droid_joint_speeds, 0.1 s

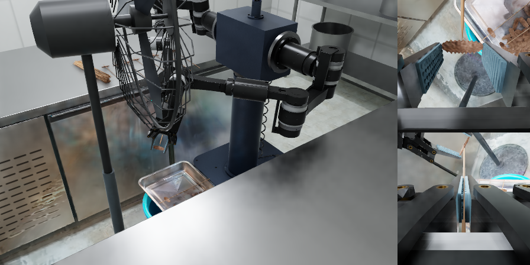R joints -9 29 -120 82 33 51, 418 -31 741, 40 68 -61, 30 -73 -61, 1. L joints -3 73 -64 87 -73 -100, 531 80 681, 20 -24 -95, -77 56 -31, 45. Camera 1024 1099 1522, -46 -69 -56, -83 56 0

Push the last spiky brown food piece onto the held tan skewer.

[0.00, 0.00, 0.00, 0.00, 0.00, 0.00, 1.00, -0.02, 0.03, -0.02, 0.01, -0.01, -0.03, 0.47]
